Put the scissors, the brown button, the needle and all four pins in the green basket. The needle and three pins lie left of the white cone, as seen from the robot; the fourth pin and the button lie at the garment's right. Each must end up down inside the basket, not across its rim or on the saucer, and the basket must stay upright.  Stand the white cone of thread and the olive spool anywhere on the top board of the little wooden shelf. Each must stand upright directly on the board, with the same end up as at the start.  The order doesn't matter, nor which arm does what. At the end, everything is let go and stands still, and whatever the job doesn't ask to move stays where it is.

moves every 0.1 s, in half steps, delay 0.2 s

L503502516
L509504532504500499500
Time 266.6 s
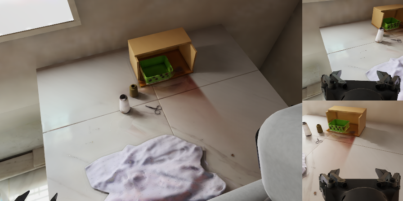C556 R625688362445559559575503566090e665653226 L416688291508559580600499491089e458653159

L523504566509504499486e457478516
L530508591511504499486e437470528
L544518614509506499489
L547518630511506497500
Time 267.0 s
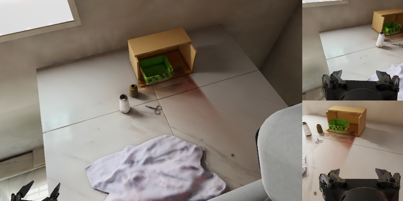C556 R625688362445559559575503566090e665653226 L417687298508556583600499491087e454652161

L553518638513506498500
L553522632513504498500e396472591
L560534622513504498500e401458601
L568550611511506499500
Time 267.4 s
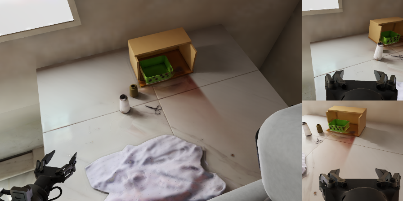C556 R625688362445559559575503566090e665653226 L426691324510548587599500488077e435651174

L577564602511506499500
L581568597511504497500
L585580590509504497500
L585580590511504499500
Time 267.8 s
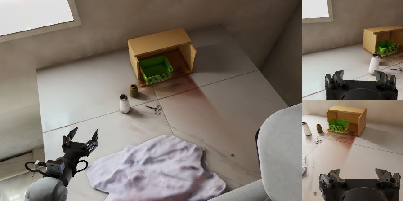C556 R625688362445559559575503566090e665653226 L441698352514536592599501485077e414640203

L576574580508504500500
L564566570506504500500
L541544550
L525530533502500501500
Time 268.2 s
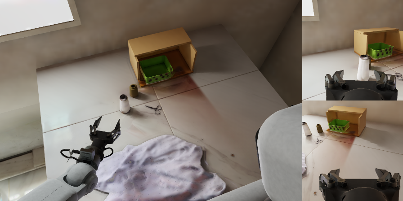C556 R625688362445559559575503566090e665653226 L457710369516529594598501483077e406633238

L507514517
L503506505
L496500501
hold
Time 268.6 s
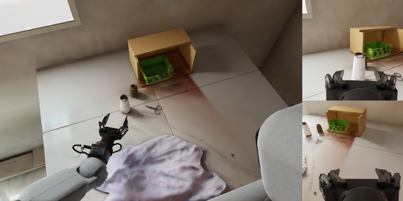C556 R625688362445559559575503566090e665653226 L464717376517526595598501482077e407636254

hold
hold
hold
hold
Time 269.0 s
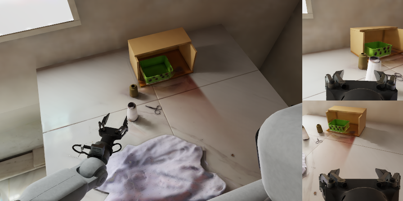C556 R625688362445559559575503566090e665653226 L463717376517526595598501482077e407636254

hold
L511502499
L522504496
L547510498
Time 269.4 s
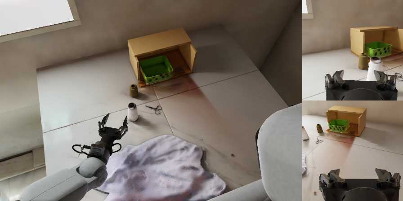C556 R625688362445559559575503566090e665653226 L463717377517526595598501482077e407636254

L560514502
L561518519
L552520535
L531518547
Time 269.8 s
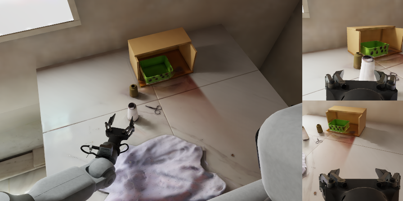C556 R625688362445559559575503566090e665653226 L471719377516526595598502483077e409638260

L517518552
L506512542
L504508528
L500506513500500500460
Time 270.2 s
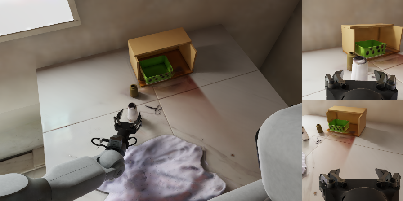C556 R625688362445559559575503566090e665653226 L477722385517526595598501482077e412641271

L503502505500502500460
L502502501500500500460e505490512
L500502500500500500460e505488512
L502500501499500502462
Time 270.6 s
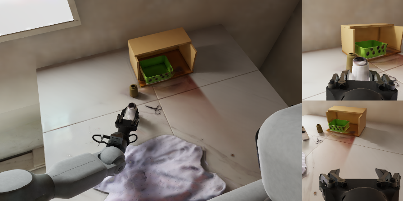C556 R625688362445559559575503566090e665653226 L478723389517526595598501482044e414642273

L500500500500500500462
L500492500500500500462
L502484501
L502472501
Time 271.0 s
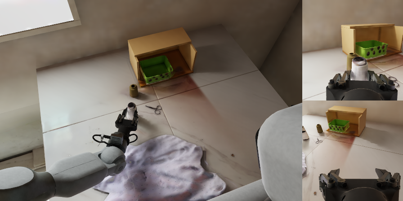C556 R625688362445559559575503566090e665653226 L478723389517526595598501482039e414641274

L502464501
L502466501
L502470501
L502484501
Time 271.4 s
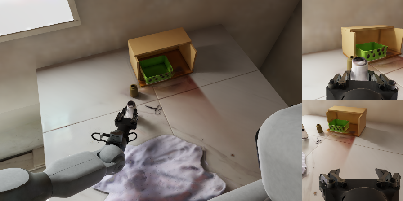C556 R625688362445559559575503566090e665653226 L478718389517526595598502482039e413638273

L501490503
L502496501
L502496501
L502496501
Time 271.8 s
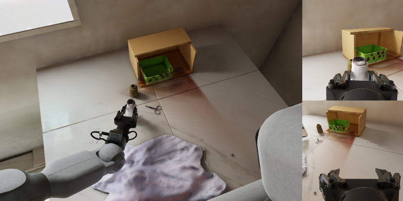C556 R625688362445559559575503566090e665653226 L477716389517526595598502482039e413637272

L502496501
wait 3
R486502506
R471502514
R435504528502498501495e524476531 L501492511
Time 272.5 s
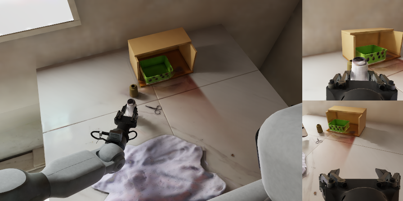C556 R625688362445559559575503566090e665653226 L478715389517526595598501482039e413637272

R408504540504498501495e534470546 L504482522
R377514543499496502492 L505460550
R362514551499496502495 L506444569
R352508557504494501486e551488631 L508422588
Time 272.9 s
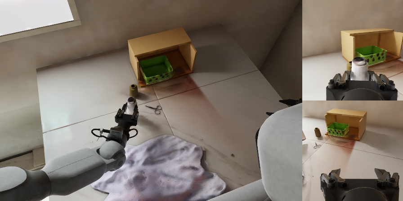C556 R615688369447558562576502564087e669650231 L478714391517526595598501482039e413636273

R348506557504494501488e548466653 L509416599
R350516550500494500491 L509410605
R348514551500492500500 L505412604
R347516546502492501500 L505412604
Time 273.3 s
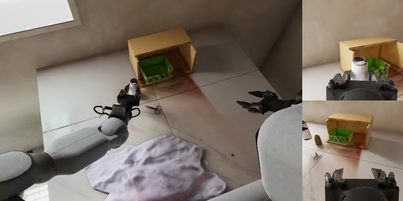C556 R590690381447556564578502563073e678649254 L481702406517527595598501482039e417631280

R349522541502492501500 L503412606e532488544
R347538526501492498500 L504424608e539496550
R349544522503494497500 L501440609
R348554511501494498500 L503468610
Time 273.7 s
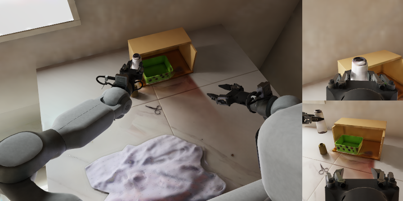C556 R559693394446553565578503563070e676640297 L484683429518527595598501481039e425626291

R348560505501494498500 L500480613
R348562505501494496500e360498653 L498500606
R346560504501492498500e353520630 L494508599
R345556506 L491518577
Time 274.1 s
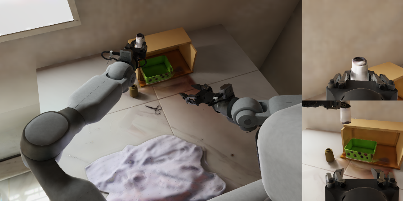C556 R532702399446552567578501562070e656631332 L488677451518526595598501480039e437627304

R348554509500496500500 L488522557
R362544507502498501500 L487522534e528536517
R377540504 L490522518e514532509
R411530502 L491514508
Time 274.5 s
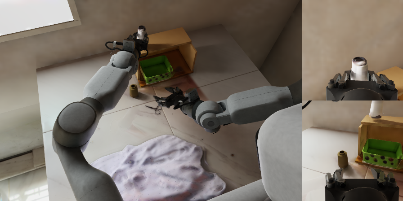C556 R504712403445551566577501563070e629635352 L489680465518526595598502481039e449633313

R441520500502498501500 L497508503
R473510500e475520505 L497504501
R490504499 L498504499
hold
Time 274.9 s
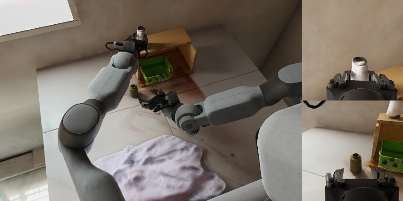C556 R489717404444550566577501564070e613640358 L488682467517526595598501482039e451637314

hold
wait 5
L500500500500500500532
L498500499500500500532
L498500499500500500529
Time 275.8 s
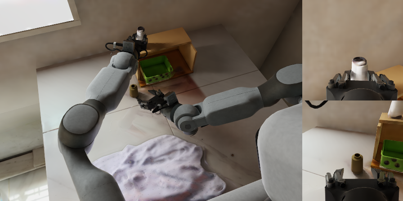C556 R488717404444550566577501564070e612641358 L488683467517526595598501482039e451637314

L501500498500500500513
L501498490
L497494482
R494506506 L492486464
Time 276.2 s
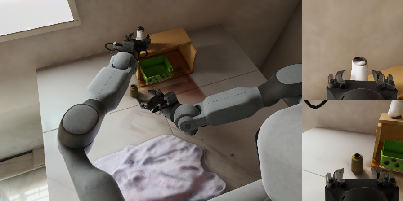C556 R488717404444550566577501564070e612641358 L488683466517526595598501482068e450637314

R487512515 L493482448
R472524529 L485492426494500500500
R460534540 L481502412487500500500
R455540549 L468522402477498501493e430478436
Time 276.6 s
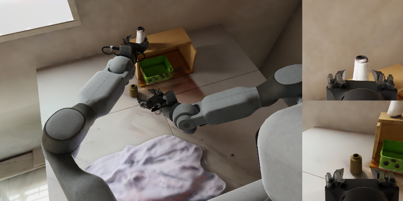C556 R487719407444550567577500564070e610642358 L484681458516526595599501483069e441633307

R451542550 L457538396468496501493e436482436
R458536541 L447548393465492499486
R463530530 L443552394460490500489
R473520519 L439558393458492501485
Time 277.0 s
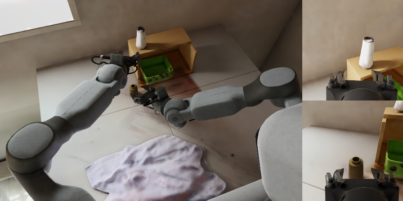C556 R479726417444550567577500564070e602646359 L475687438512544589599499487063e428629295

R482512511 L435556394460492502489
R489506503500500500460 L431558392460490502485
R492502498500500500460 L433560393458490501489
R493500496500498500460 L432558395458488501485
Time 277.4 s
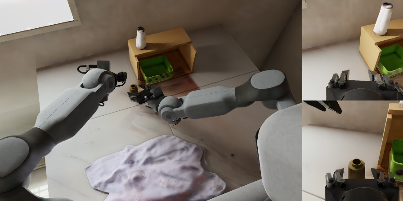C556 R476730422445550567577500564065e597649359 L461700415506569572600497495048e420624285

R495500496500498500460 L430558396460488502489e496454480
R495500496500500500461 L430558394460490502477e514424494
R497500497500500500461 L422558394459490504481
R496492499500498500461 L420558400463490503487
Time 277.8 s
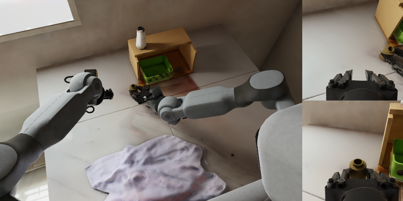C556 R475730421445550567577500564039e596649359 L448713393501588547600496504031e419618280

R498484499 L420558402467490504500e556418530
R501470503 L430552415477492505500e536452520
R503464503 L442546432486496506500
R503464505 L467536452493498502500
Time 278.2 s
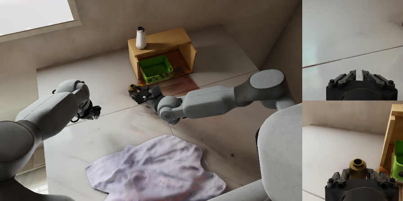C556 R474729421444550566576500565039e596648359 L435725372499597525599499510017e426602283

R501470504 L484526470
R501484503 L496512486e517482512
R501492503 L500504492e522480515
R503498503 L495496496
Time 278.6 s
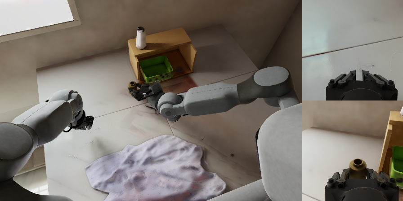C556 R474723421444550566576500565039e597645359 L429731364497598520599501512017e426601283

R503498503 L497500497
R503498503
hold
hold
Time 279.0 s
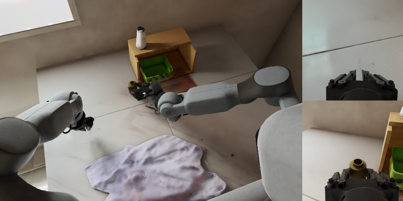C556 R474723421444550566576500565039e598645359 L429731364497598520599501512017e429599284

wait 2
L499508502
L501516504
L503528505e525500533
L504534508e533500542
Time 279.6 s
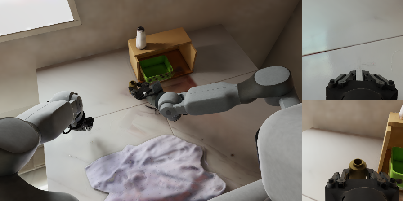C556 R475723421444550566576500565039e598645359 L429732364497598520599501512017e429599285

L497530503
L496526501
L499516502
L499512502e526494523
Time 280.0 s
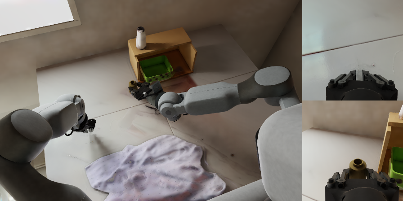C556 R475723421444550566576500565039e598645359 L430737365497598520599501512017e433600290

L499508502e531490527
L494506500
L494508498
L496512499
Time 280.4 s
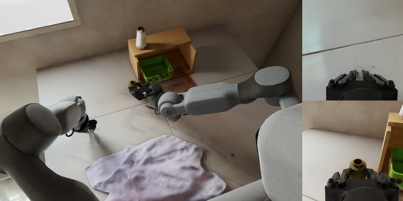C556 R475723421444550566576500565039e598645359 L430740365497598520599500512016e437599294

L497510497e514500515
L500500500
L500500500500500500500
hold
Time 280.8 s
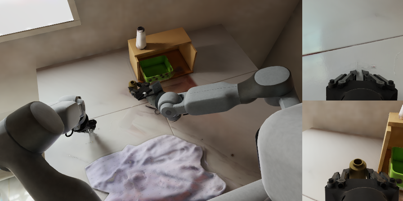C556 R475723421444550566576500565039e598645359 L430740366497598521599500512016e438599295

hold
hold
hold
hold
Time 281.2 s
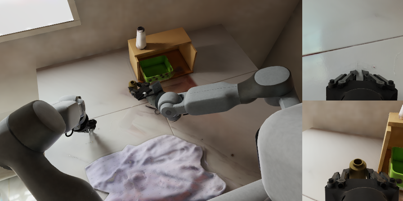C556 R475723421444550566576500565039e598645359 L430740366497598521599500512016e439598295

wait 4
L499498497
L499496497
L499494497
L498492499
L498496499e513492506
L499502502e513496511
L499504502
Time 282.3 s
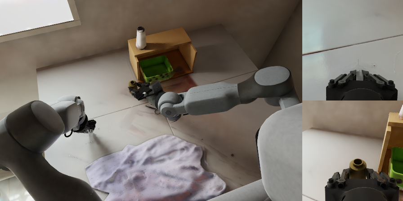C556 R475723421444550566576500565039e598645359 L429739365497598521599500512016e439598295

L499504502
L501506503
L501506504
L501506504
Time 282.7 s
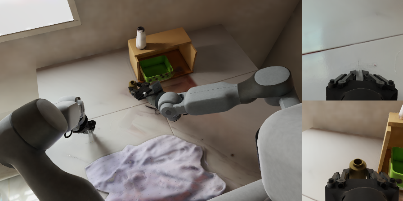C556 R475723421444550566576500565039e598645359 L429740365497598521599500512016e440597296

L501506503
L502504501
L502504501
L502504501
L502504501
L502504501
L502504501
L502504501
L502504501
L502504501
L502504501
L502504501
L503504499500500500495
L503502499500500500495
L504502499500500500495
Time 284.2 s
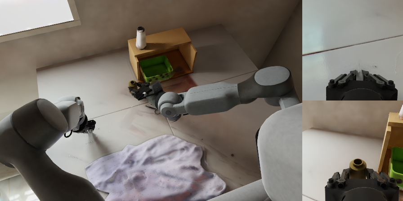C556 R475723421444550566576500565039e598645359 L429740365497598521599500512015e440598296

L504502499500500500495
L504504499498500499495
L504504499498500499495
L504502499501500498495
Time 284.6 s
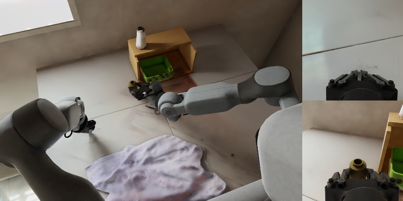C556 R475723421444550566576500565039e598645359 L429740365496598521599501512009e440598296

L504502499501500498495
hold
hold
L504498499
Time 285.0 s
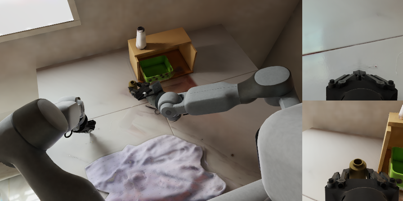C556 R475723421444550566576500565039e598645359 L429740365497598521599501512002e440598296

L504494499500500500507
L506482500
L508470502
L506462508
L510460509
L508468507
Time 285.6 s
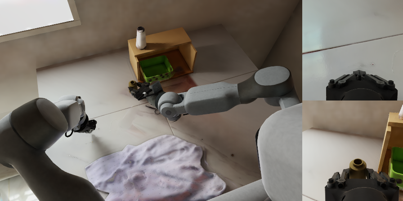C556 R475723421444550566576500565039e598645359 L431738364497598520599500512003e441596295

L506474508
L501484504
L498490506
L496494505
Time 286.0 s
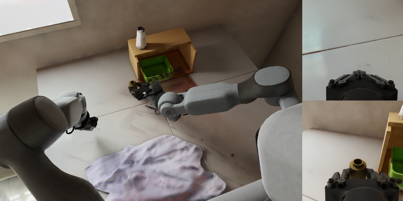C556 R475723421444550566576500565039e598645359 L433733365497598520599500512003e442592294

L496492505
L496492505
L496494505
L496496505
L497496503
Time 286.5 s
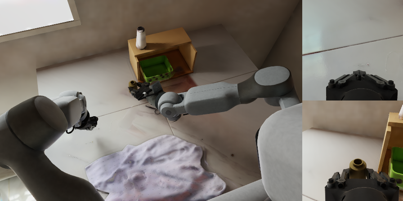C556 R475723421444550566576500565039e598645359 L433732365497598520599500512003e442592294

L499496504
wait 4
R500500500500500500507 L509496511502502501500
L518494522504504499500
R503484503 L540486546511506499500
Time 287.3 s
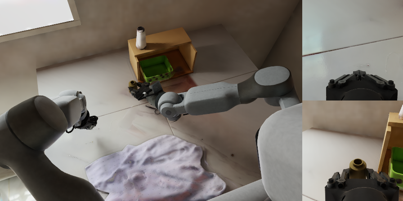C556 R475723421444550566576500565039e598645359 L433732366497598521599501512003e442592294

R506470508 L554480563515506500500
R512436521 L576474580519510500500
R519412527 L583470591521510498500e497516510
R522380536 L586470594521510498500e491524510
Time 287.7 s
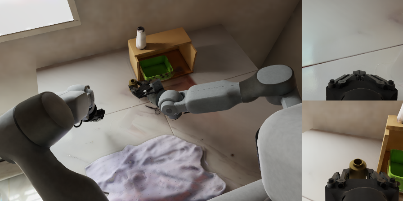C556 R476719422444550566576500565040e600642359 L441728376498596529600500508003e445591296

R527366542 L587470596522510496500
R534372553 L589470597521512498500
R542386559 L585470596521512500500e507534525
R556424574 L583470595521510500500e499544525
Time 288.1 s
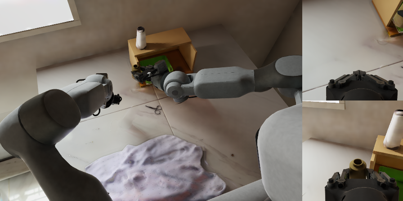C556 R480698428444551565576500565040e607633359 L458721396501590544600498501003e446595299

R565448587e541492490 L588470595522510496500
R578478600e537504490 L589474597521510498500
R583494603 L585478596521510498500
R588504607 L583486597521510498500e519570539
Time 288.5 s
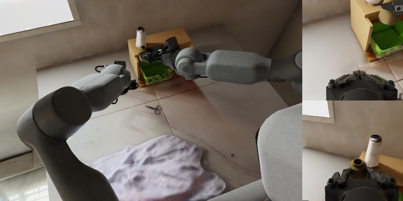C556 R490684442443550565575500566040e615627357 L476715416505582557600499493003e450602305

R589508605 L580496598521510500500e517584539
R582510599 L573514588518508497500
R576514593 L563526580515506498500
R561522574 L537544564511504499500e533588529
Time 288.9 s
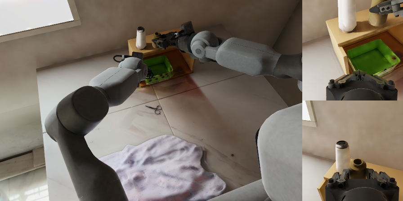C556 R505683462443549566576500565040e618628356 L493712436510572568599501485003e456614313

R546528554 L522554551506502500500e525594520
R523530528 L508560534
R510528516 L508552528
R499520504 L498538518
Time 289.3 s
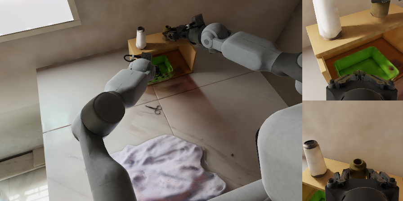C556 R517686475444549566577500564040e617630357 L501721448512567573598502482003e464630319

R498514499 L496528511
R498508499 L500512506
R498506499 L500506500
R498504499
